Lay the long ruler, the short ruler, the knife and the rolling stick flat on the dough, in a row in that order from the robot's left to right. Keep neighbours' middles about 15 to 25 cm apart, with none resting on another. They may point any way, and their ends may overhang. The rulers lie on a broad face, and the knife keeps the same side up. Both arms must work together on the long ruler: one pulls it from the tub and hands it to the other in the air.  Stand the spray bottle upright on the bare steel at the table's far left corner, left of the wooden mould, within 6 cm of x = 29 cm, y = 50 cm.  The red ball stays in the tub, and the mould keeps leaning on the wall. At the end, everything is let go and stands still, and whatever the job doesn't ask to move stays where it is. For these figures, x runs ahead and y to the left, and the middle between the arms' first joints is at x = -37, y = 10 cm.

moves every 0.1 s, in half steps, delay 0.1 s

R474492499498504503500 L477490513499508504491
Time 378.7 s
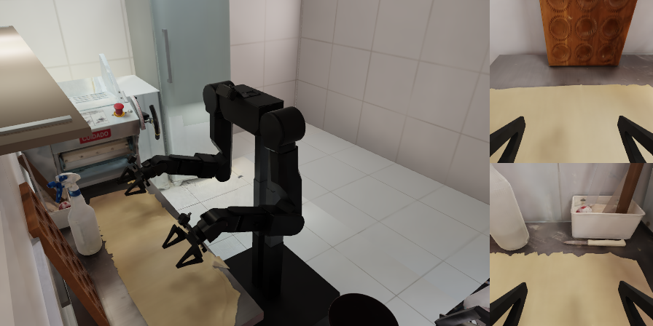C529 R381695544422535447444500583099e471707618 L447696448423537448444499583099e549707503

R452482496495508507500 L450480527497516508491
R430476496496512509480 L433472534498520511494
R426476498496514509480 L425470536498522511500
R429482498495512507491 L426476537499522509500
R452492499498508503500 L449490528499514504500
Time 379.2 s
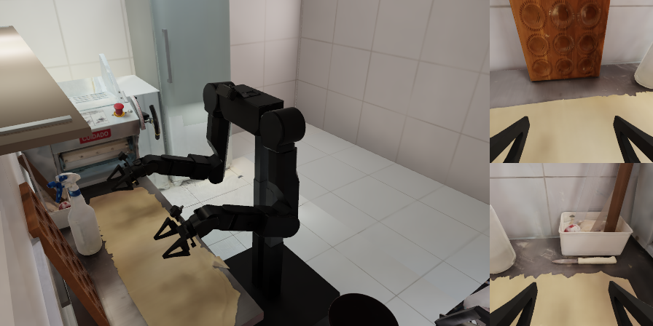C529 R369690543417528452450499586078e463707613 L437690453415531457454498589090e544707499

R450490499499510504500 L446488529501514506500
R440486500497512508500 L436484536500520507500
R425478497494512508500 L422474544500524510500
R448484498497508505500 L444484529500516507500
R450492499498508503485 L445488530500514507485
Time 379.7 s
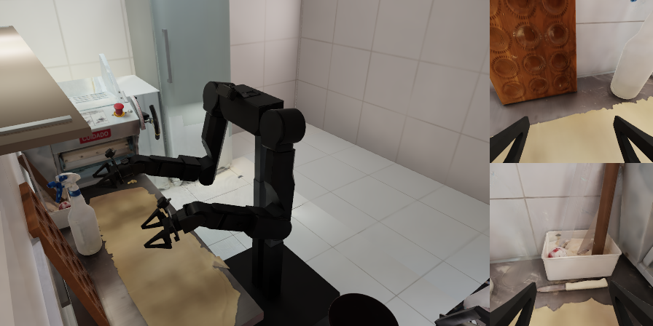C529 R355685542412520458457499590079e454705607 L424685459408525469467498595090e536706494

R440488500498512506485 L435486538500518507485
R426482498497514508492 L422476546502524508492
R447482496497508505500 L443480534502516508500
R450492499498508503500 L446486529500514507500
R440490500497512505500 L435484538500520507500
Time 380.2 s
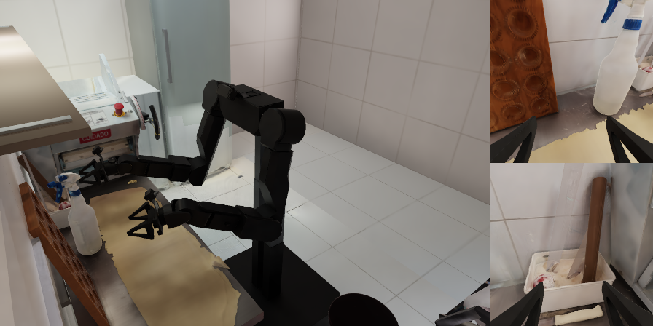C529 R342680541408513464464499593063e445702600 L412679465404518480480498598074e527704490

R426484498497514505500 L422476546500524507500
R447482496497508505500 L444478532500516507500
R451490498498508503489 L446486533501516506500
R448496501499510504489 L442488535501518506500
R442494499498510503494 L438486538501518506500
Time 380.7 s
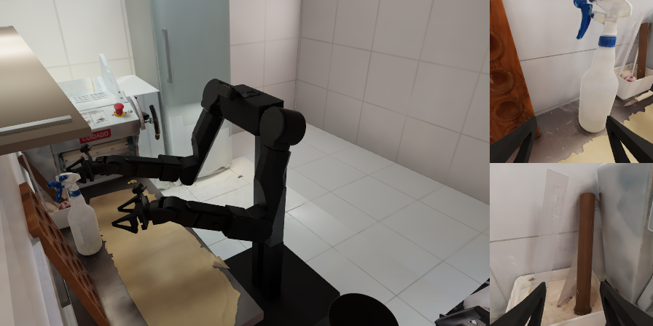C529 R329676541404507472472499596055e436697595 L400675471401512494494499600074e518701486

R452486496497508505500 L449480533501514506500
R468496500 L463492526501510503500
R476504500500504500500 L469496525501510503500
R477500501 L470496526501510503500
R476496500499504502500 L471492524501508503500
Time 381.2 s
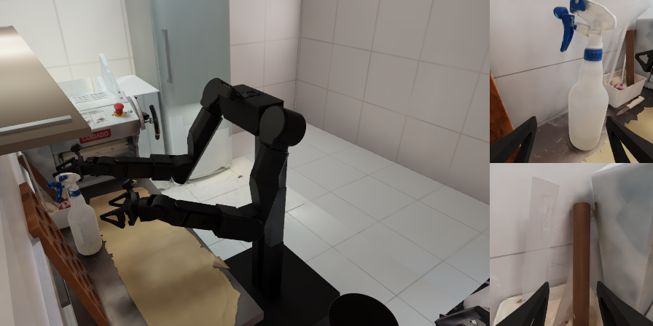C529 R321674540403503476476500597052e430693591 L392671475400508502502500600074e511698484

R479492503 L474494524502508501500e479488488
R482498505500504500500 L475494522502508501500e480486486
R482498505499506502500 L478496519499508502500
R479494505 L480498511
R483496500 L480500511500506500500
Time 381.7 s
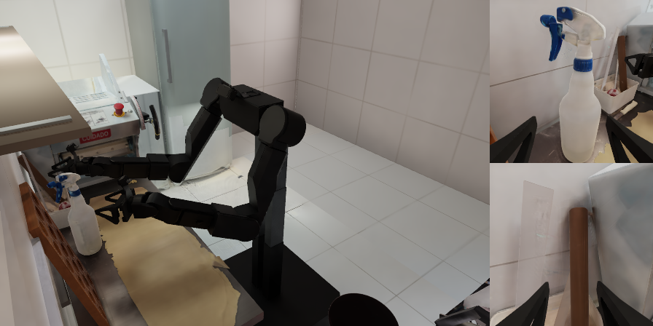C529 R317672540402501479479501598052e428691589 L388669479400506507507499600074e507696482

R490498500 L486500510
R495500504 L491500506
R497500505 L494502508
R497500505 L494502508
R497500505 L494502508
R498500503 L494502508
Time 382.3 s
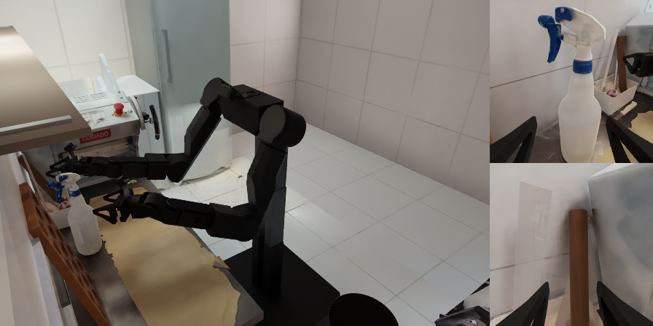C529 R315672540402501480480501598052e427690588 L386669479401506508508499600074e506695481

R498498503 L495502504
R499498502 L496500502
R498498503
hold
hold
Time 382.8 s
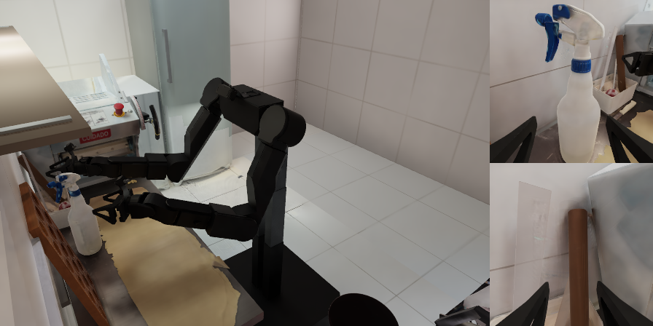C529 R315672540402501480480501598052e426690588 L386670479401506509509500600074e506695481

hold
hold
hold
R477498499 L482498509
R454498500 L463498516
R436496502 L446498526
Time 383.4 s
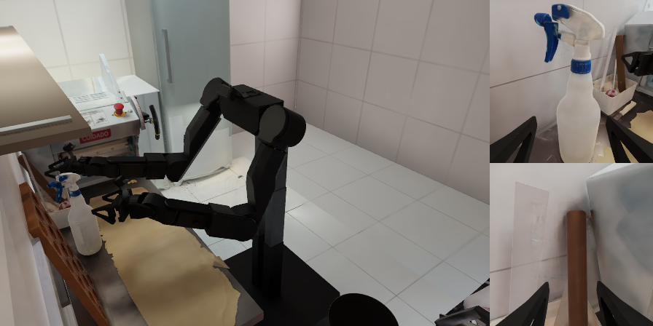C529 R313671540402500480480501598052e424688588 L384669480401505510510499600074e504694481

R434502501 L441500525
R441514494 L440506520
R447520488 L441508513
R470520491501500496481 L443510509e455466488
R488518497501500496481 L446512509e460464485
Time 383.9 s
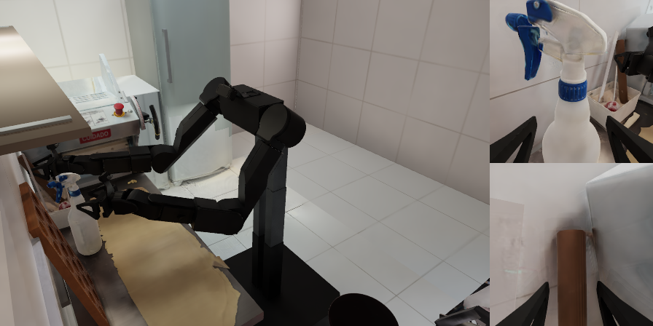C529 R298669539402499481481500598047e414677585 L370668484401504510510499600074e493689482

R500514500499500497471 L469512506498500496478
R502514501499500497482 L488512499499498497478
R502510501499500497489 L497506505501500498465
R502510501499500497489 L498508506501500498479
R501488498501500503489 L498504506500500500488e501494488
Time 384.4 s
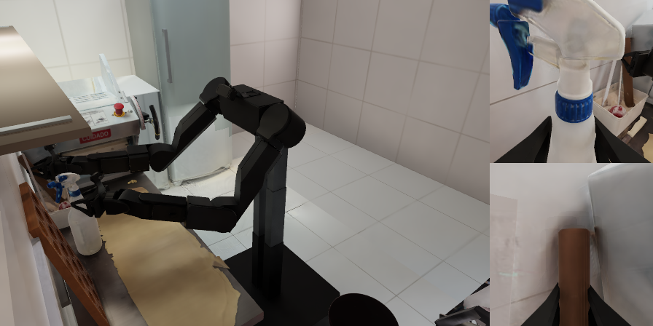C529 R297670539402500481481500598025e412675584 L365669484401505509509500600041e488684480

R502470497502500508490 L498506506501500498489e500492486
R506450495501498513490 L509488504497502498490
R509436494499498512490 L519466486500498500490
R518414495500498510490 L526448486
R525404495502498508490 L529428486500498507490
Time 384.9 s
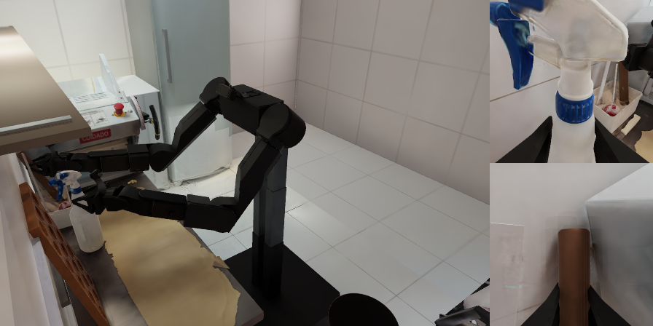C529 R298664539402498481481501598025e412675584 L365669488401509511511499599040e487684479

R522416496500498510490 L521438490499498509490
R515440496500500510490 L512450489499498512490
R512466496501500506490 L508470488500498507490e505488475
R512472493 L508472488498498506490e506486473
R513470492501498506490 L507472493494498505490
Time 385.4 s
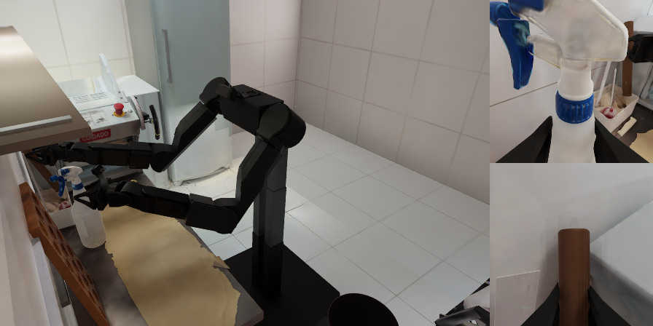C529 R300653539402496481481501598025e412676585 L367665487401509510510497599040e489684478

R511472491501498506490 L505464496497498508490
R510476492 L502468501500500507490
R508482491 L501482498
R507484493 L501496498
R507486493 L502500497
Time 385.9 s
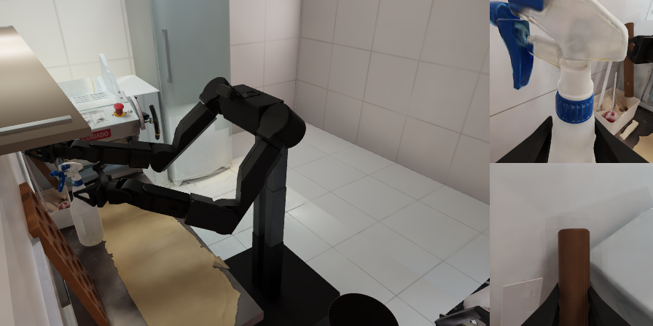C529 R301651539402495480480501598025e412676585 L368660486401506510510499600040e489683476

R507486493 Le502496489
R507486493
R506490495
R503498495
R502502497
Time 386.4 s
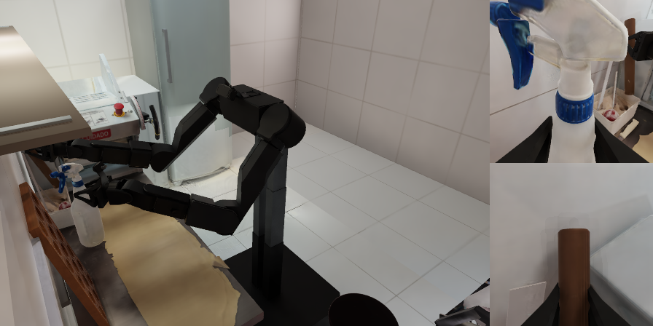C529 R302649539402494480480501598025e412676585 L368661486401506509509499600040e490682475

R502502497
hold
hold
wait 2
R519514504500502493490 L521502483500494500490
R538530511500502486490 L542502463500486500490
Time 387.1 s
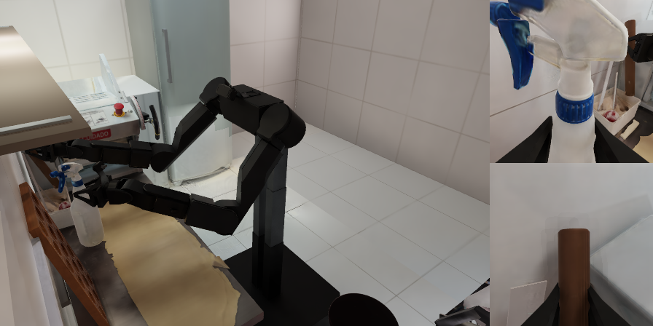C529 R302649539402495480480500598025e413677585 L368660485401506509509499600040e490683475

R555538516497502486490 L558508450498480499490
R559538513494502484490 L563516439499478497490
R560530507492502483490 L562516441501480498490
R541512504493502493490 L543510459501486498490
R538514511493504493490 L539504457500486500490
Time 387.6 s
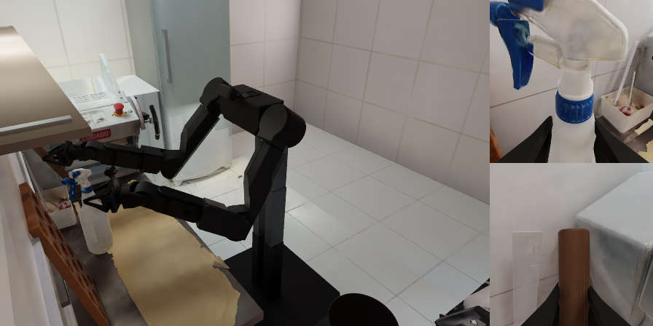C529 R314659543402510482483502598025e422686588 L380660475400506494494499600040e500688474

R545530516494504484490 L545502448500484500490
R559538513495504482490 L558510433499480497490
R543528508495502489490 L544516446498484496490
R539524507493502488490 L541516451499486497490
R542532517494504481490 L543516447502486497490
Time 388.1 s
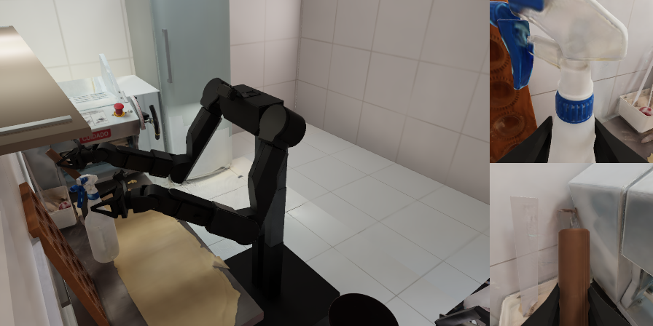C529 R325667546403521485486506599025e430692589 L389660464402505483483499598040e507690472

R554536517492504480490 L553508430499482497490
R540532513495502487490 L541510441499486497490
R531528511495504487490 L538514448499488497490
R529534515494506481490 L540514445499486497490
R533536515493506478490 L550514427499484497490
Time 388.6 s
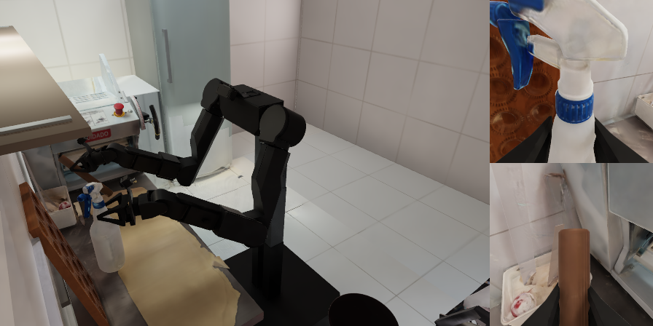C529 R334675549407535487490510599025e436697589 L398659453404505473473499596040e513691470

R525534510494502484490 L539516439501486496490
R517530511496504485490 L538512444501486498490
R514534515495506479490 L540512445501488498490
R515538513493504478490 L551514428499484497490
R512528508494504484490e503502507 L542514439501486496490
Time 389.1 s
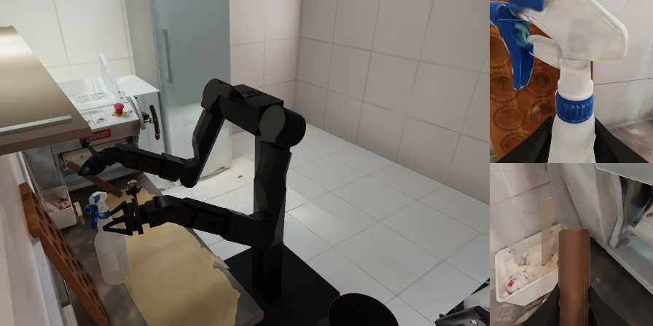C529 R339683553414549489495514599025e439698589 L406660440407505463463500593040e520691468

R512532511495504482490e500502507 L539512447502488497490
R513536509496502481490 L540512445501488498490
R514542512494504477490 L551516428501484498490
R507534512495502482490 L541516441502488497490
R504534515497504483490 L538518444502488497490
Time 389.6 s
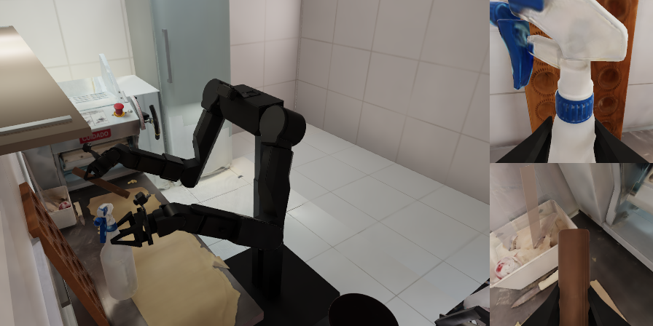C529 R343690555422562490501518598025e440699589 L415659427411504454454500589040e526691465

R509544516497504476490 L541520436502486497490
R510552517496506473490 L552524420502482494490
R504536515495506482490 L542526434502486494490e523502499
R505536513495504482490 L537530435503486495490e517502500
R509542516496504478490 L534534429506484495490
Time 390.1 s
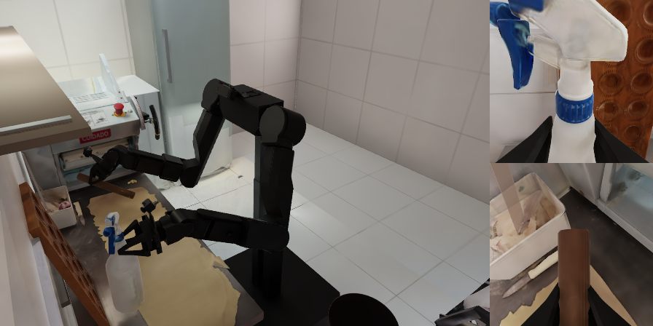C529 R346697557432573490506519598025e440699589 L423658415416503446446500584040e530689462

R510550517496506473490 L539534418505484493490
R505536513496504481490 L536524430502486494490
R503532514497504483490 L525520425502486497490
R504534515495506479490 L509520424502488497490
R505540521495506475490 L509524409502486497490
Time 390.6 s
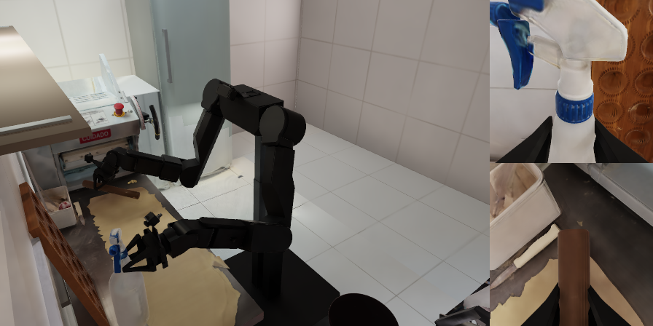C529 R349706560445583490512520597025e441699590 L428661402421504439439500579040e532688460

R499524516496504485490 L516526426503488495490
R493520514497504491490 L513536431505490493490
R495530514498504489490 L507538432503490495490
R495538511498504489490 L505544443505490496490
R493538510499502494490 L510554463503494495490
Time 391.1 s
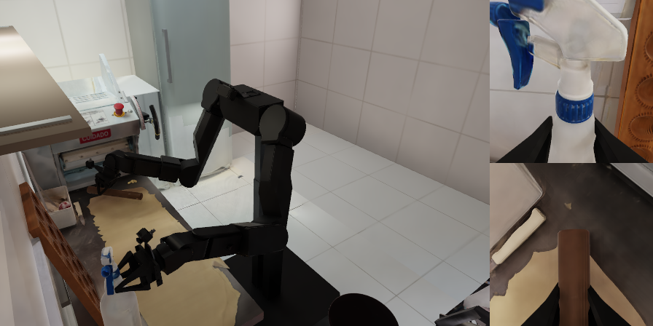C529 R351713561455589489516520597025e441699590 L428663388425503434434500575040e529684457

R494524508 L511548481503496495490
R499516509 L512538486505496493490
R499510509498502496518 L510530490505498493536
R499510509498502496518 L508526491503498495536
R497506508499502497514 L510526490503498495527
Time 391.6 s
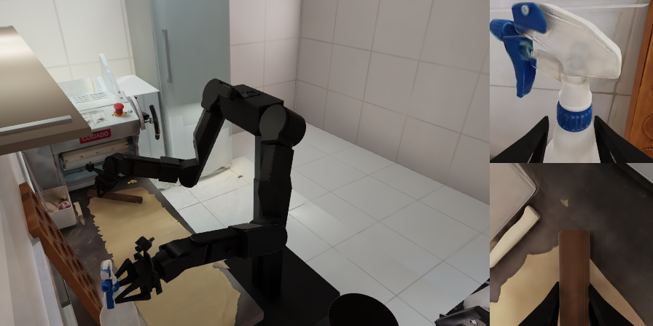C529 R350716562456589489517521596034e441699590 L428666386426503433433500574058e528684456

R498504506 L510526490503498495507
R501480503495500507500 L527522506503498495500
R504458501490500515500 L545518523503498495500
R504448498487506515500 L550508551501502498494
R502452489487510513500 L543496568499508502494
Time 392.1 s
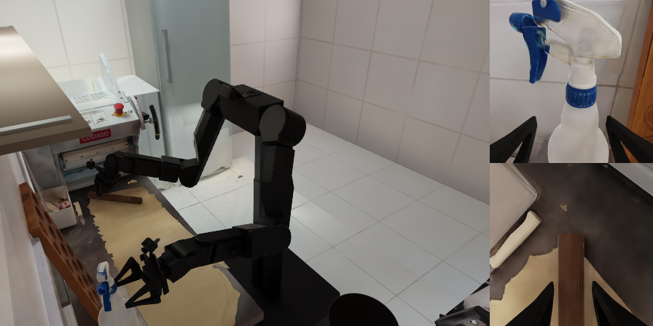C529 R350713563452587486518525595041e441699590 L433669388427506432432500574073e532686458

R501458481486510510500 L533486566499510502500
R496472463487514501500 L517488567498514499500
R489480452488520492500e472478452 L500490575499520502500
R484486445491518489500e463470451 L490494578499522502500
R484496448496516488500 L488502579499524497490
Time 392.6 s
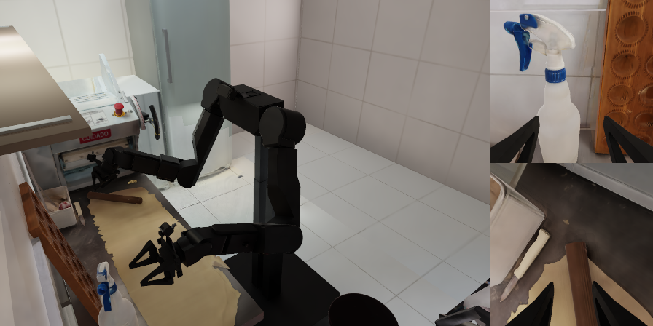C529 R348706562449585487532533589041e439697585 L437667403420505441440500580068e542690463

R487500448493518486500 L483502585501526498490
R490500437490516486500 L482500582499524497494e511510515
R489498444492518487500 L482502582499524497500
R489502449491518484500 L480502586503526499500
R490502447491518484500e467458460 L480506590503526499500
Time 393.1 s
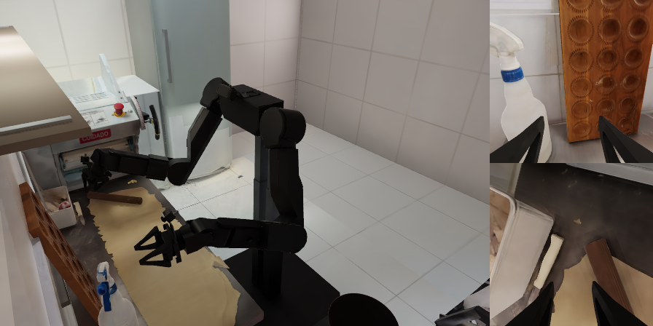C529 R343705554456589491552533579041e431690575 L434666419410506457457501590058e545691465

R491502450493518486490e466458465 L481506589501526498487
R489504456493516486490 L480506590501526498487
R488504458493516486494 L481506589501526498492
R489504463493516486500 L482506587504524498500
R494508462492514487500 L484506576502522497500
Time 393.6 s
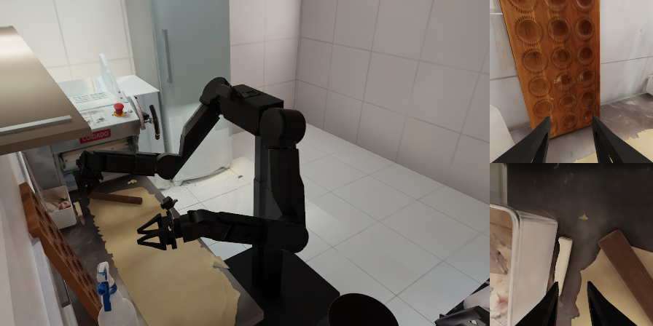C529 R338706549464593495570531565031e423680568 L430666437403507476476501597044e546692466

R498512467492510487500 L484504569503520499500
R503510468493508488500 L487504559503516499500
R501504474496506492500 L489504548503512499500
R501500477496504495500 L491502545504512501500
R500498478495504497500 L491502542504512501500
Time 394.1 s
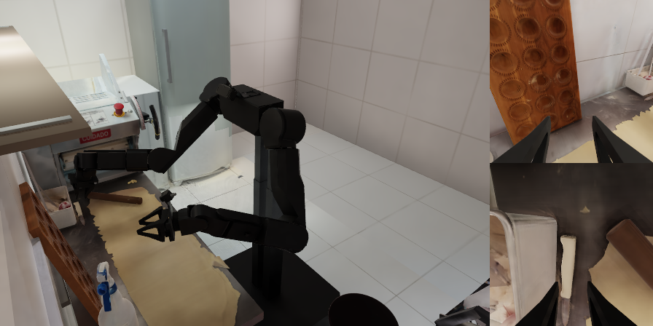C529 R336708546470595495578527556031e418672564 L427666447401508487487502599044e546692466

R502498479495502497500 L490502539503510499500
R499496480496502495500 L491504538503508499500
R498498484498504496500 L491500538503508502500
R498496482497502498500 L490500539503510502500
R501498481495502497500 L490500539504510501500
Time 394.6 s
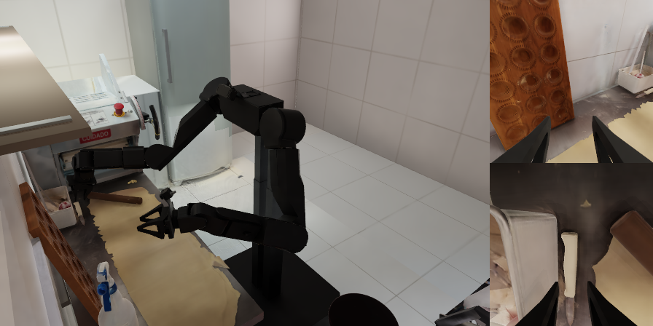C529 R336709544473596495581526552031e416669563 L427667451401509491491502600044e545692466

R501498484 L491500530504506501500
R501494484 L493500524503504502500
R501492488 L493500524
R502494489 L494502523
R500494490 L494500523
R500494493 L495500521
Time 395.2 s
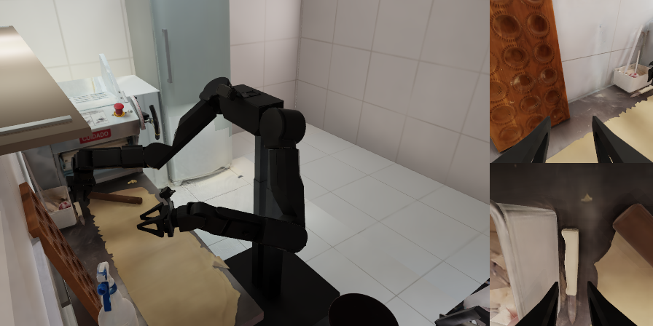C529 R336709543474596494582525551031e416668562 L426667454401509494494501600044e545692466

R500494493 L497500515
L498502506
L499502504
L499502504
hold
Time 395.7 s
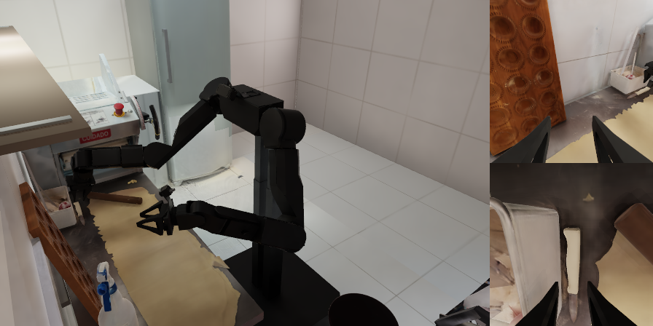C529 R336708543474596493582526551031e415668562 L425666456400508495495500600044e544693467

hold
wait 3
R496518499
R491536496501502498500
R500534493
R503534492500498493500
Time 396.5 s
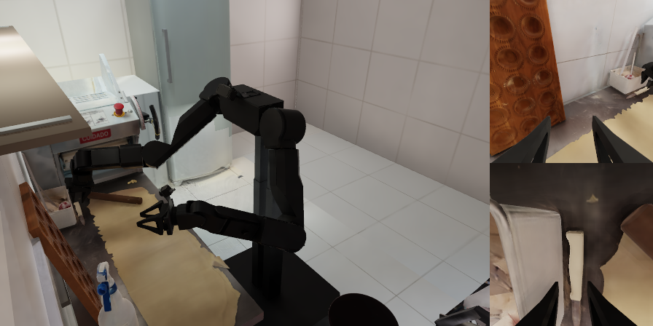C529 R335711541473596494582526550031e415667562 L425667456400508495495500600044e544693467

R495532504
R499528502499500494500
R498522506
R497520505
R495522507
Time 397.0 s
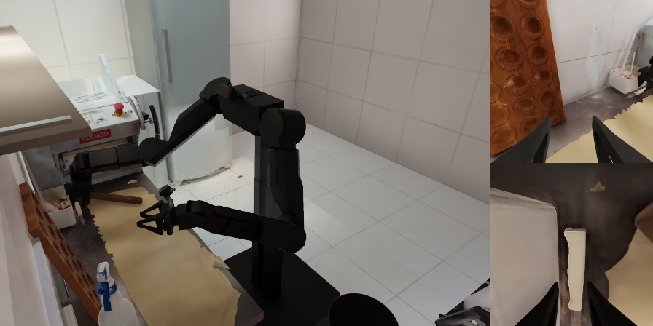C529 R334716540474597495582525551031e413665562 L425667456400508495495500600044e544693467

R498524506
R503522509
R509518511
R508516513
R505514513
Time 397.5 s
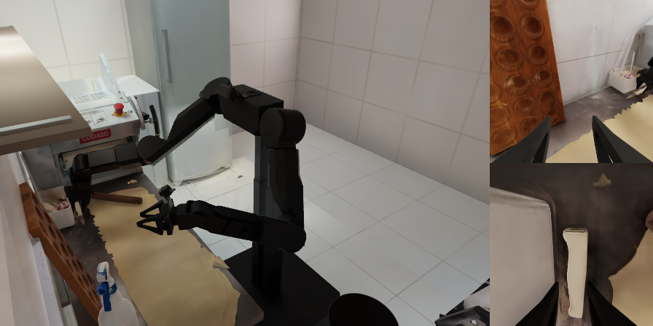C529 R334719540475597493583525551030e412664563 L425667456400508495495500600044e544693467

R505512511
R505512511
R505512511
R505512511
R504512508
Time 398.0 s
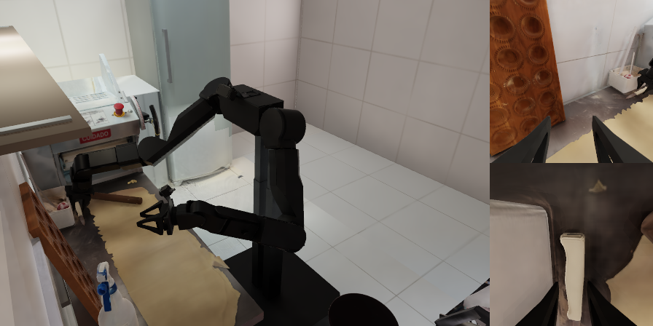C529 R334719540475597493583525550030e413665563 L425667456400508495495500600044e544693467

R504512508
R505512506
R508512503
R507512505
R507512505
R507510505
R507510505
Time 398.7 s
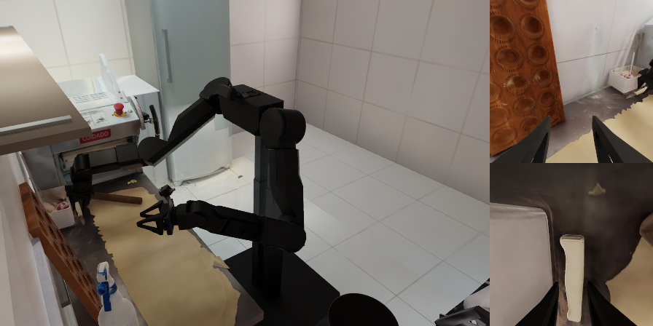C529 R334719541475596493583525550030e413665563 L425667456400508495495500600044e544693467

R505512503
R504512505
R505510503
R507510500
R507510500
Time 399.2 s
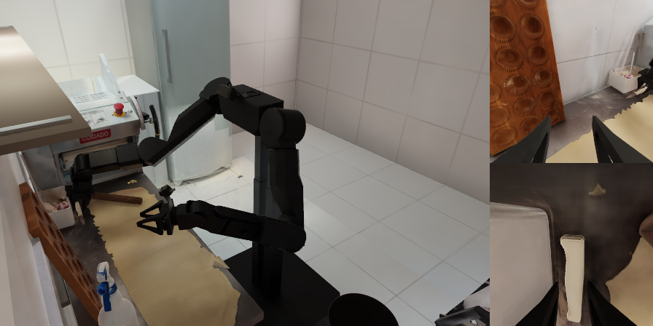C529 R334719541474596494583525550030e413665563 L425667456400508495495500600044e544693467

R503504499499500497495
R499498502499500497495
R500498500499498497495
R497498501498498499495
R496500499498500499495
R496498499500500500495
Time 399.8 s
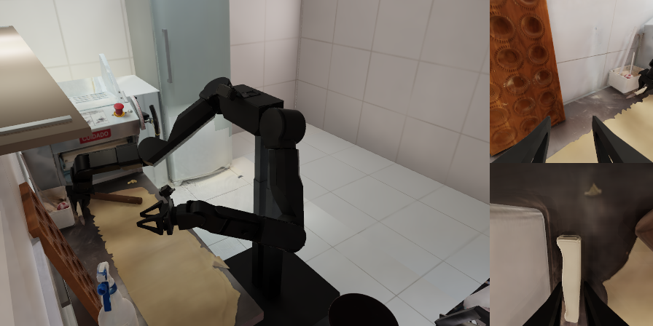C529 R334719541475597494583524550022e413665563 L425667456400508495495500600044e544693467

R496498499500498500495
R496498499497500501495
R496498499497500501495
R497498501498500499495
R501480503498500499495
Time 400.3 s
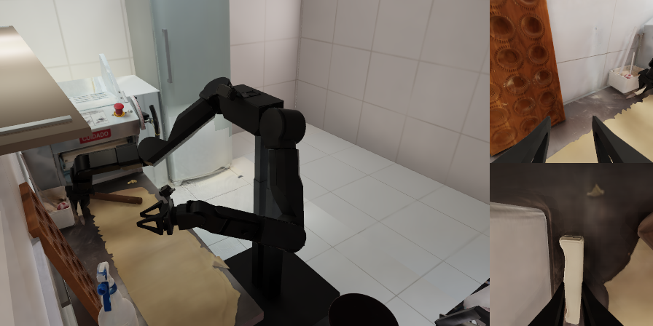C529 R334719541475597495582524551017e413665563 L425667456400508495495500600044e544693467

R505462503498500499507
R499446504
R494432498500502510500
R491444489499500509500
R494468481499498509500
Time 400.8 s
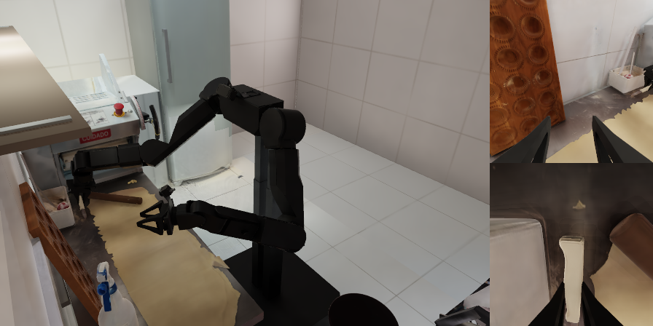C529 R335713545478597495584522550017e413666564 L425667456400508495495500600044e544693467

R497484479
R499486480
R500484478
R500484478
R498486482
R496488492
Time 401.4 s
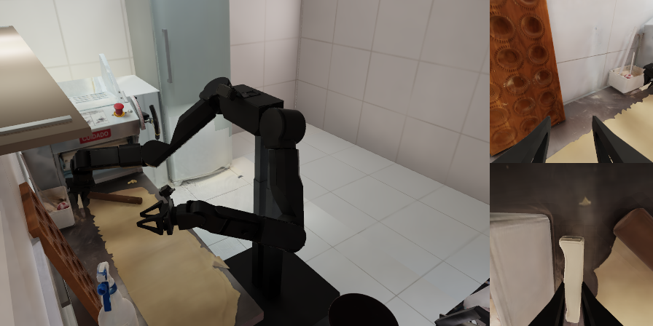C529 R335712543476597494583523551017e414667563 L425667456400508495495500600044e544693467

R496492499
R496494499
R498494499
R498496499
R498496499
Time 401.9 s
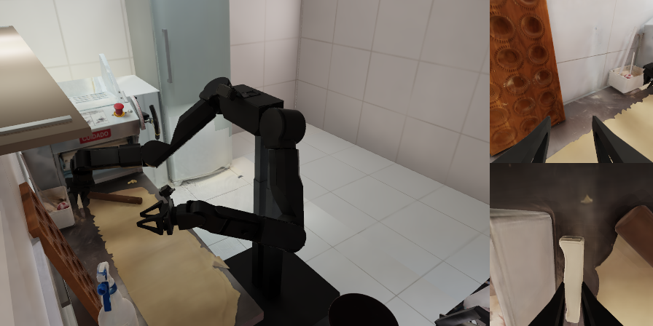C529 R335711543476597494583524551017e415667563 L425667456400508495495500600044e544693467

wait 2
R512498496495496507500
R526498491492490512500
R547508495489486519500
R563518497485482521500
R568508500486482524500
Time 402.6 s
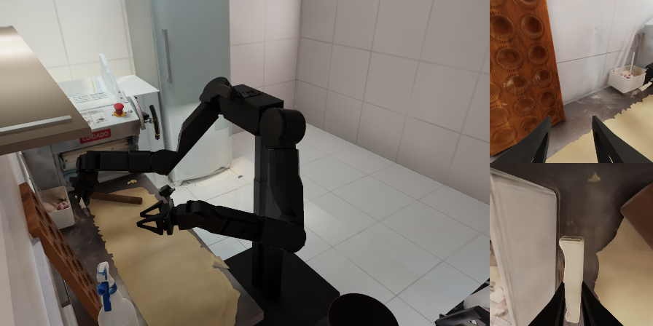C529 R341710539469593483575536556017e423676563 L425667456400508495495500600044e544693467

R568496496486480524500
R543492498490488518500e547552537
R547498495494486508500e531540547
R555504494505476506500
R555504511504482508500
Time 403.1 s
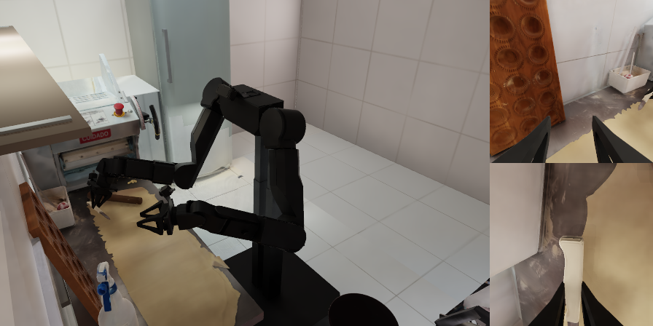C529 R357710532463586466559550563017e440692567 L425667456400508495495500600044e544693467

R563512504506480502500
R566510492507476500500e514528558
R559508487506478499500e499522565
R546516500511480502500
R533522513511488502500
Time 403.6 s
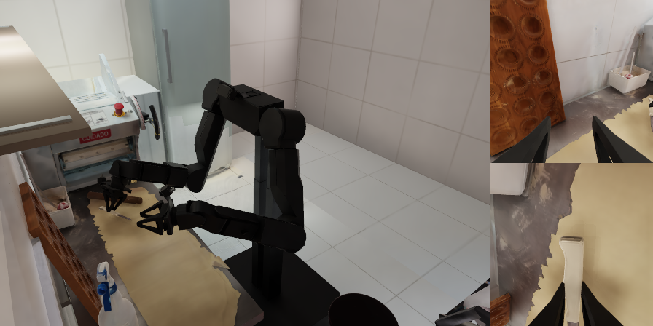C529 R373711527470587460544550575017e446698575 L425667456400508495495500600044e544693467

R528530505506492499500e503512538
R517536504e497508539
R500528517506498502500
R496520524506502499500
R500514517504500498514
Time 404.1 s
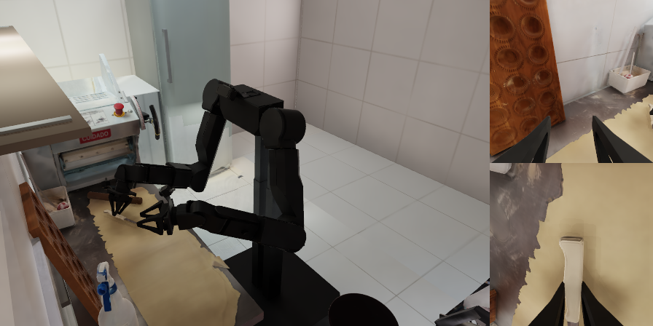C529 R378715525471587460540549578017e446700581 L425667456400508495495500600044e544693467

R498514518506500499511e476498539
R498514518506502499506e471496543
R489508527508500503500
R501484520498502503500
R513462516493502507500
